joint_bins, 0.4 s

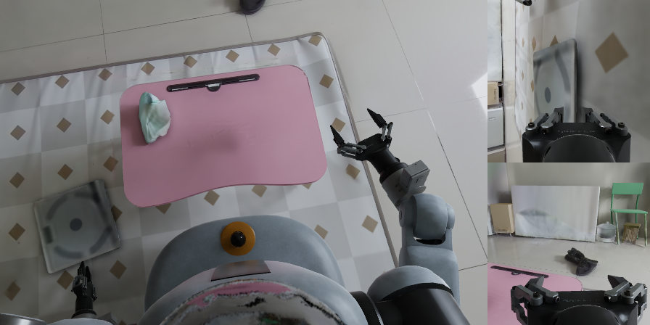R joints -100 74 57 119 18 -12 -32, 423 -318 194, 93 27 -25, 29 -96 3, 102. L joints 59 -46 84 -45 -29 -4 -71, 202 506 -223, 84 18 -50, -49 -11 -86, 30. Camera 83 -4 1015, 30 -5 -95, -15 -99 0

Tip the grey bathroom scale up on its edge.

128 128 128 128 128 128 128 255 128 125 120 136 132 126 137 75
